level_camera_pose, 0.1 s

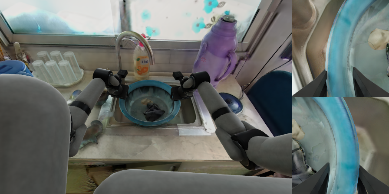R 174 565 552, -23 86 45, 94 9 32, 37. L -105 563 555, 25 86 45, 94 -10 -33, 34. Base. Camera 764, 2 72 70, 100 -3 0
R543641388477586545594509532037 L474641389525586545594490467034 B500500500

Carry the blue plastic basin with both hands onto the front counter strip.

R544638388477586545594509532000 L474638388525586544594489467000
